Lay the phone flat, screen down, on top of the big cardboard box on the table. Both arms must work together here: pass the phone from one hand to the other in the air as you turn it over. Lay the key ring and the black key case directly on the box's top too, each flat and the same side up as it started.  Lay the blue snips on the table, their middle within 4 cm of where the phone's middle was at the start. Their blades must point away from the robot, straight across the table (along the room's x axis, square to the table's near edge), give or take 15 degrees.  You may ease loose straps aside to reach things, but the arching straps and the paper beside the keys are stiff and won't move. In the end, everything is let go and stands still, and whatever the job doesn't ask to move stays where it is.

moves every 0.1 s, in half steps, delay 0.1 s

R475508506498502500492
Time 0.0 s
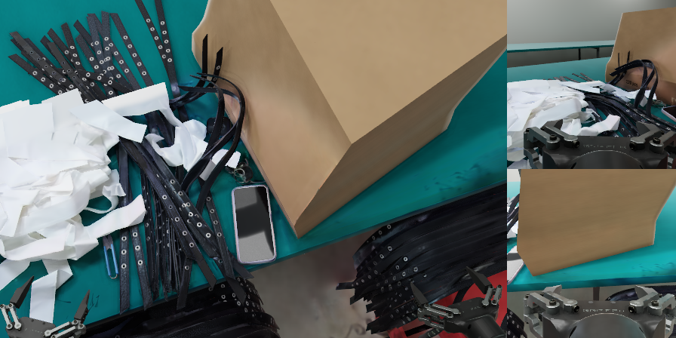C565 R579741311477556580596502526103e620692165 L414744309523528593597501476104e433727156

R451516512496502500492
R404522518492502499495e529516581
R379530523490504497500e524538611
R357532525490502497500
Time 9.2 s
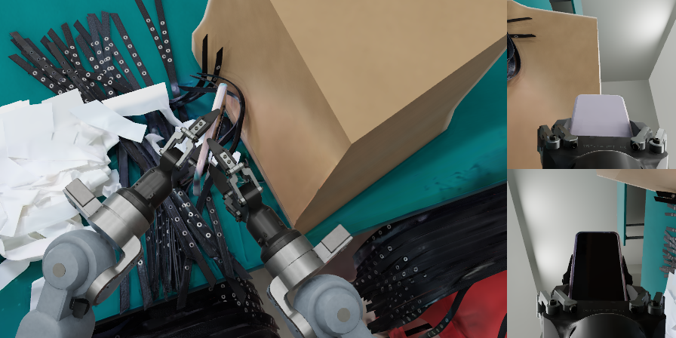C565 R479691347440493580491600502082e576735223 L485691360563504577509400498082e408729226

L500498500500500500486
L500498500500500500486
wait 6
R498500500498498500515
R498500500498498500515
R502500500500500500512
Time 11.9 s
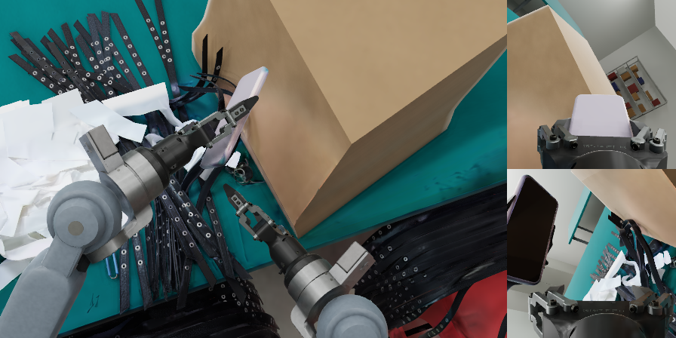C565 R491717339447531579548587499096e594727225 L497683365570519568552421468082e400712248

R489594529498496432500e461492577 L547470540529518557490
R489594529498496432500e447494574 L556470547529516555490e506392589
R490596527496496433500 L578482565526516550490e520370596
R491598529496496433500 L589494586526514548490
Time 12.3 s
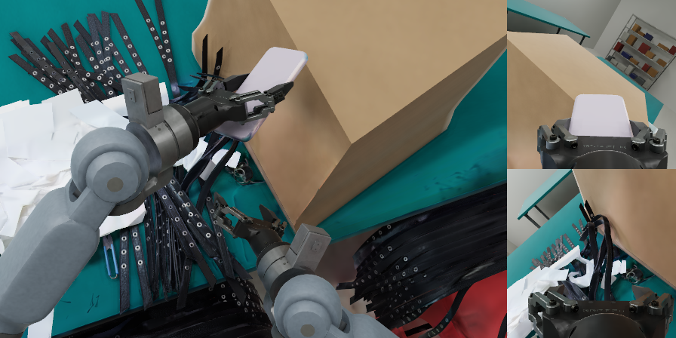C565 R490737345467554577585553499096e587725240 L509677373569534564572457445082e402693266

R492592527498496436500 L598510597519510538490
R494588526498498438500 L600518599513506529490e602412575
R496568520498498454500 L593524605512504527490e613412564
R497548516499498470500 L589518608512504525490
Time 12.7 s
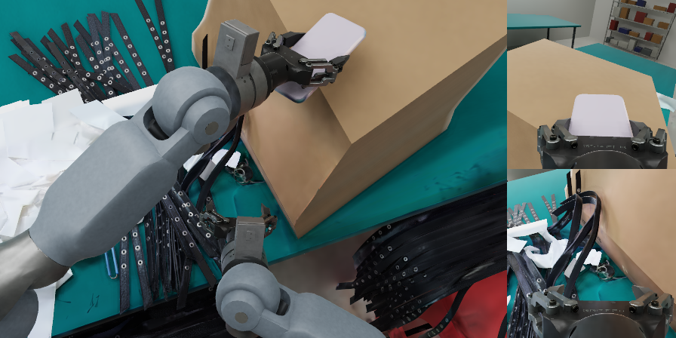C565 R489755350493565576599511500096e574722252 L532679390565543563573485434082e419673283

R501524508499500484500 L572522597510500521490
R496508502 L555526585509498517490
Re507484517 L529538563503496508490e580464509
R496500500e510482519 L508544547e550482502
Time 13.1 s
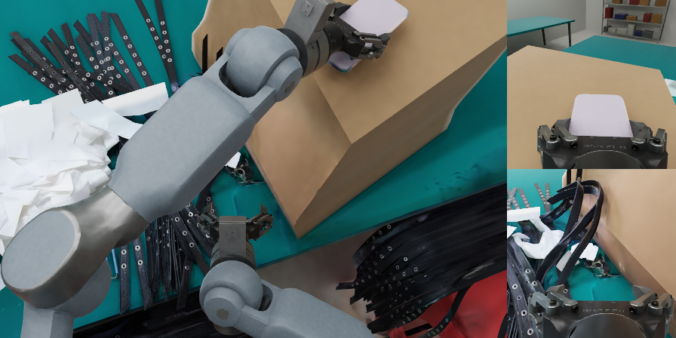C565 R489760352499566575600502499096e570721255 L550684405562547563571499430082e442661290

R500496502 L489540531
L493528515
L495514508
L498506504
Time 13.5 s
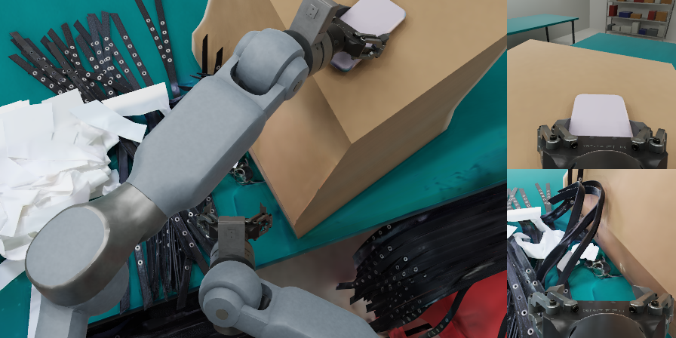C565 R489759352500565576600501500096e571720257 L550690409561547564573500431082e448660290

L498500504
L497500506
L497500506
L498500504
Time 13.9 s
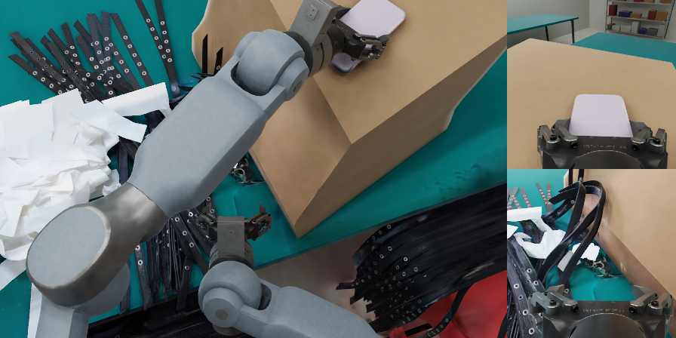C565 R489759352499566576600501500096e571720258 L550691409561547564573500431082e448660290

hold
hold
hold
hold
R505516516502500500460 L498500502500500500515
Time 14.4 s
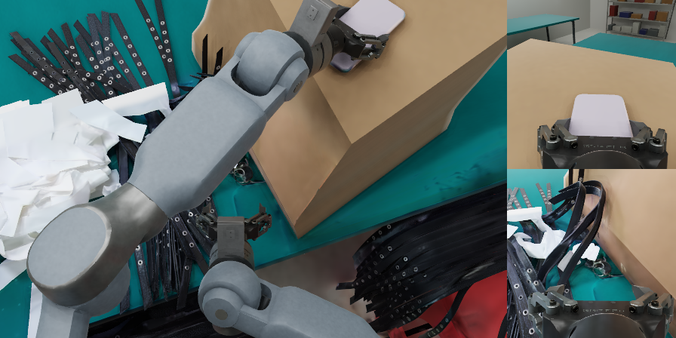C565 R489759352499566576600501500096e571719258 L550691410560547564573500432082e448660290

R509532533506500499460 L500500502500500500515
R519558554512504497469 L500500500500500500512
R522574568514504499488 L500500498
R518576570508502499500 L487488485e470480501
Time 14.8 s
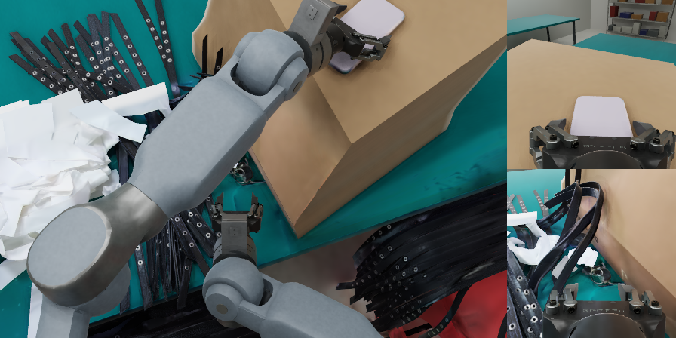C565 R490766361500560580600502499057e570719258 L550691410560547564573500432096e447660290

R516566570 L472476473e444474499
R509542555 L454460456
R509528539 L454456434
R501522528 L449450423
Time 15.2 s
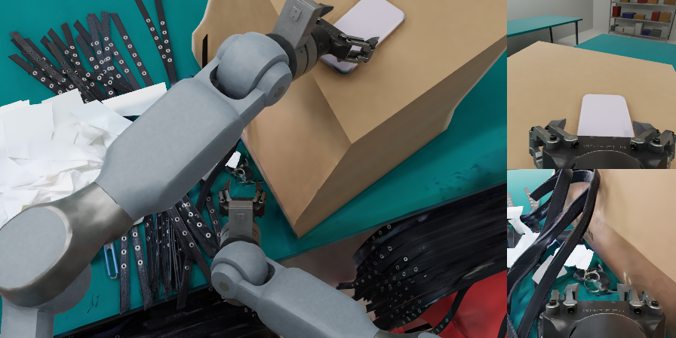C565 R493777373501558582600501499055e566718260 L541685404559547565574500433096e435656289

R500518526 L447450417e396470473
R501512514 L462462432e422462475
R500504504 L474476452
R494500499e499490510 L495494471
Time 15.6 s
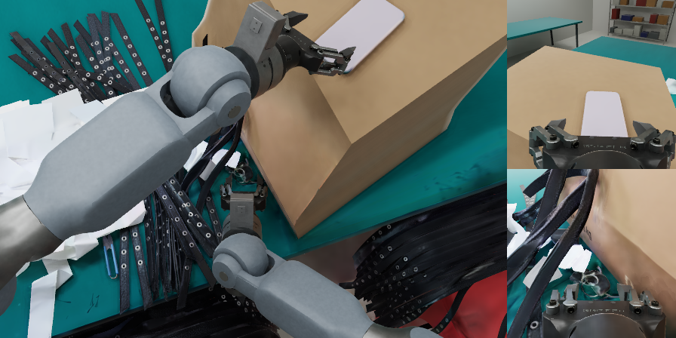C565 R494780377501558582600501498055e563717262 L530676392560546565574500432096e417652285

R494500499e499490510 L499502490
L502504496
hold
hold
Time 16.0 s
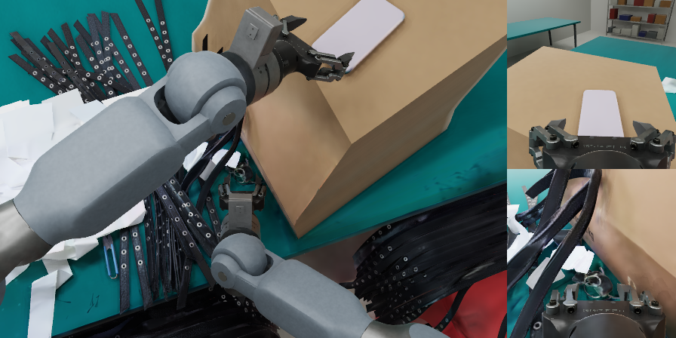C565 R493780377501558582600501499055e563717263 L530675390560547565573500432096e414651284

hold
hold
hold
hold
hold
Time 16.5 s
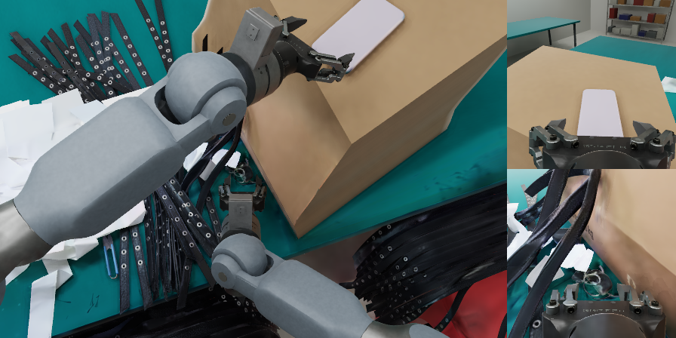C565 R493780377501558582600501499055e563717263 L530676389560547565573500432096e414651284

hold
R500500500502500500460 L481506486498496502460
R500500500502500500460 L460514470496492504460
R500500500500500500460 L431522446494488503460
R500502498500500500460 L414528426491484505469e418486454
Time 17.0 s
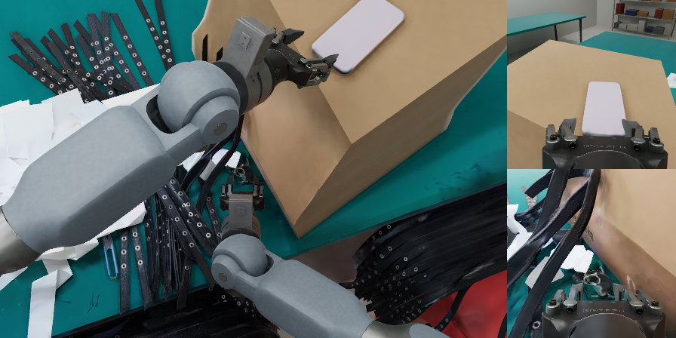C565 R493780377501557582600501498043e564717263 L523678386556550566577500436061e409651281

R502498482500500500460 L405532413491482507481e414480446
R505496464500500500460e525500494 L406530409493482507491
R505492440e538506483 L404538411491482505500
R505486424 L403546413490480505500
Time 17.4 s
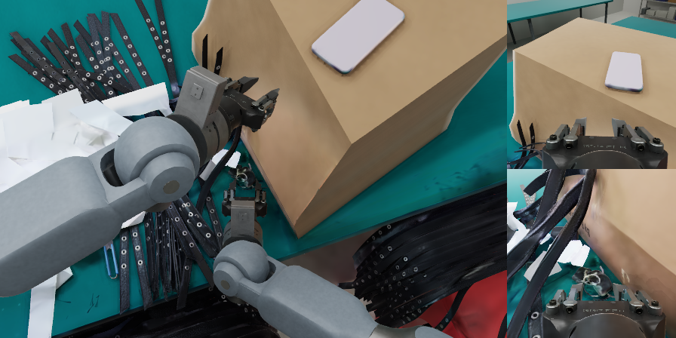C565 R495780372502557582600500498043e568717262 L501685370543557570586499448037e392650270

R498448428504492500490 L403558421488478505500e439496440
R491406439508486503490 L406570425486478505500e447496443
R488370451512484503490 L405580437486474505500
R486360453512482503490 L408588446486474505500
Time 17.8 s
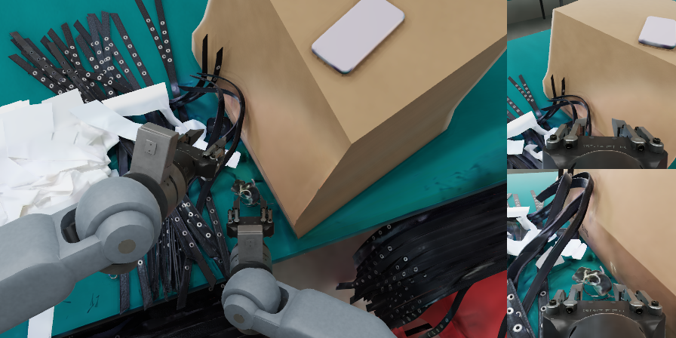C565 R496765357497555584600499504043e581716257 L477700354526566571594498467037e379652257

R493352463510482505490e554484485 L412602448484474503500
R504350472510484503490e550484484 L410602454484472503500
R516352483510486505490 L410602454484472503500
R523354492508488505490 L410600454484472503500
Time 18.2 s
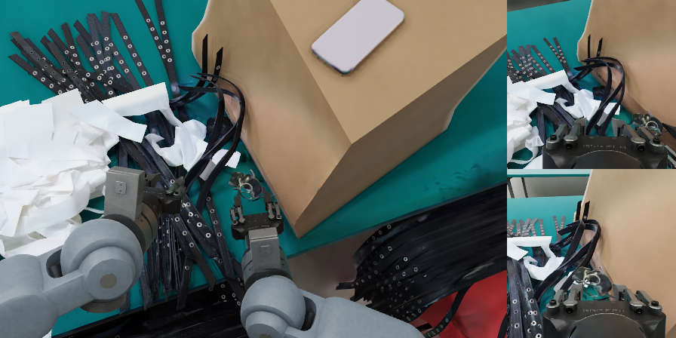C565 R497741352487551585599500515043e591712256 L461718345512573567599498485037e374656250

R536350507508490503490 L410604452484472503500
R539352514506490503490 L412604450484474501500e481538460
R545354518506492501490 L414606446484474501500e482540458
R544352520506492501490 L419604445486472501500
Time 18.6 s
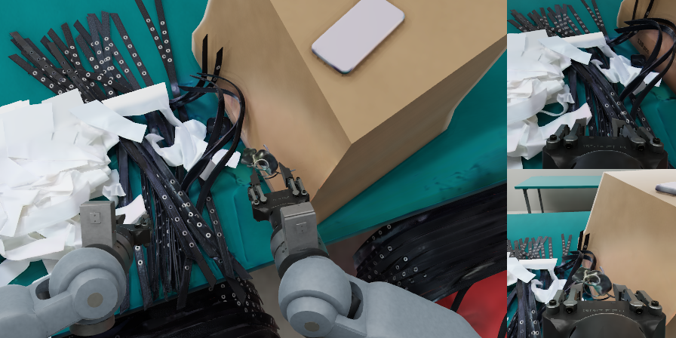C565 R505714353480549585597501522043e601701257 L442739335498581559600499504037e370661242

R552360525506492503490e555408515 L429598443488474499500
R561364532506494503490e560398507 L433596442488474499500
R584388550 L452572458490482499500
R597414563500500498490 L468550471494488499500
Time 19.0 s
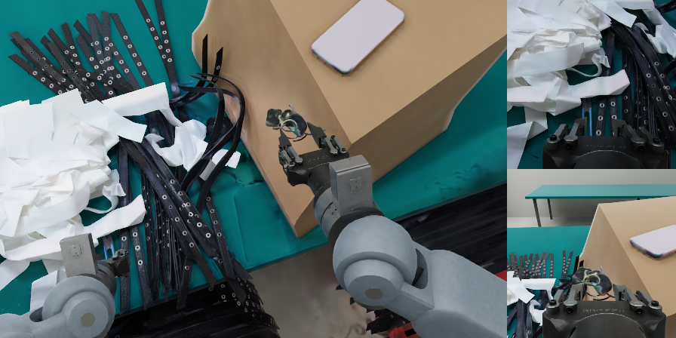C565 R516688358475547584596501528043e612684258 L429758323489586551598499522037e367666236

R616454577494504497490e550422474 L483522490498494500500
R621472585496506500490e549412472 L492510495e499510494
R627494586494508497490 L496500504e499510494
R625496585494510497490 L496500504
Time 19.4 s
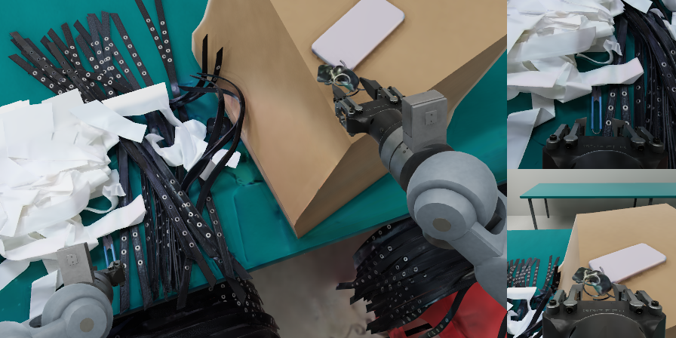C565 R537680372475550583596501528043e621669254 L427763320488587548597500525037e367667235

R625496585494510497490 L496498504
R627498586492508497490e508420499 L496498504
R625498583492508497490e499424506 L496498504
R625490583496510496490 L496498502
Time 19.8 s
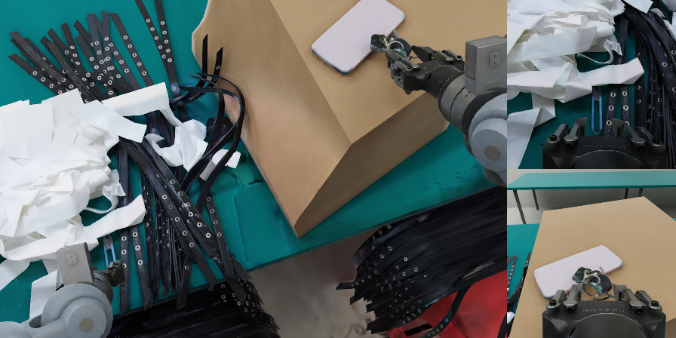C565 R560681388479555580597502525043e624656253 L426763320488587548597500525037e367668235

R596506567498506498490
R572524549498504500490
R549538533e491480509
R534542525e493478507
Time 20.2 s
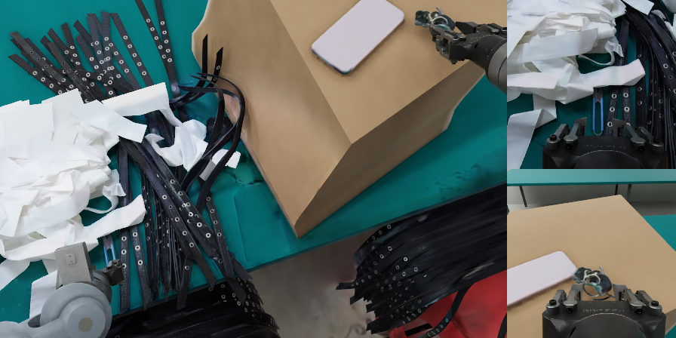C565 R578683400482557580598501522043e622650255 L426763321487587548597500526037e367668234

R519530514
R507522507
R498512502
R498508500e498490502
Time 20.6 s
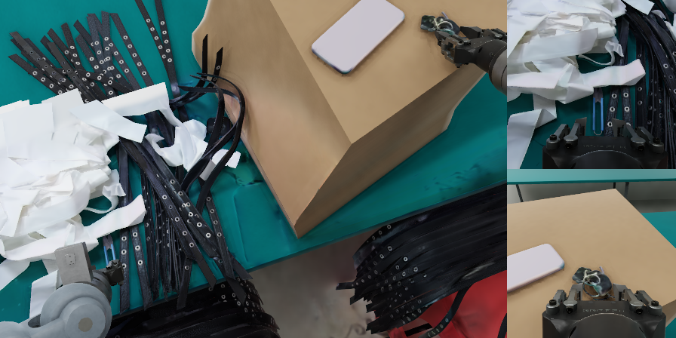C565 R581689403482557580598501521043e622648256 L426763321487587548597500526037e367668234

R496498502e498488502
R498496502
R496498502
R496498502
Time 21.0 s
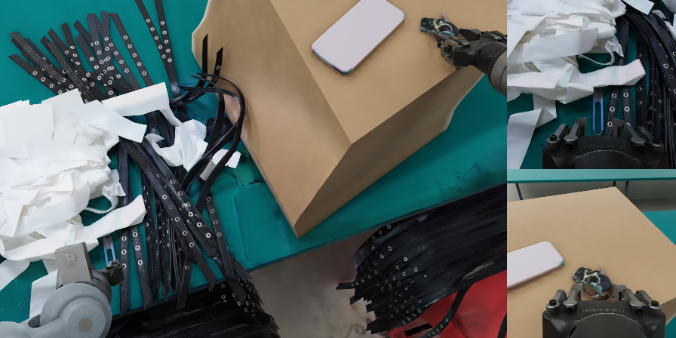C565 R582690403482557580598501521043e622647256 L426763321487587548597500526037e367668234

R496498502
hold
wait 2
R500498500500500500522 L497524516500498500492
R500498500500500500522 L491548529500498500492
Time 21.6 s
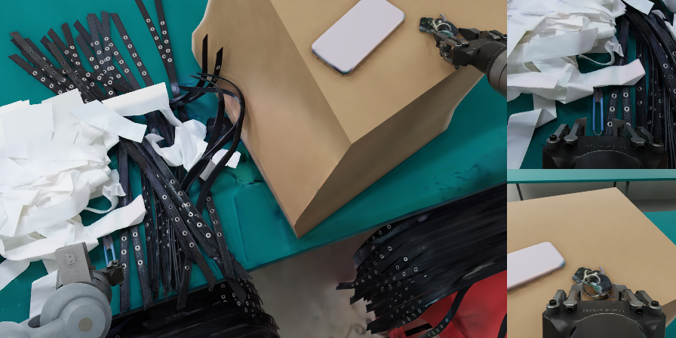C565 R581690403482557580598501521043e622647256 L426764321487586549597500526036e367668235

R500500500500500500519 L487562535500498500495
R500502500498500500506e496476502 L481564534
R503490486e505470488 L486550527
R508472473 L486536519
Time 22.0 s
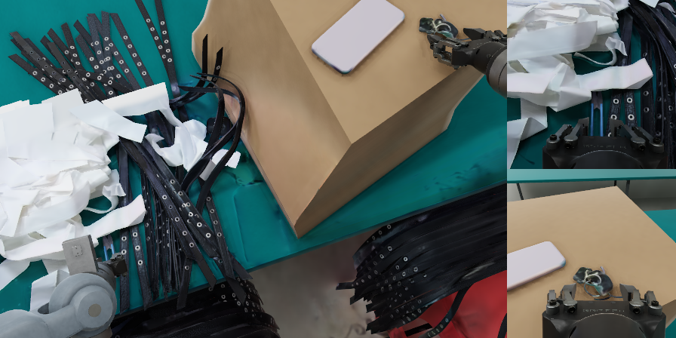C565 R581689402482558580598501521063e622645255 L424774328487586549596499526030e370672239

R512462453 L493530515
R511460441 L495530514
R510448435 L495520508e506516503
R506446430e530476438 L496508502e502512498
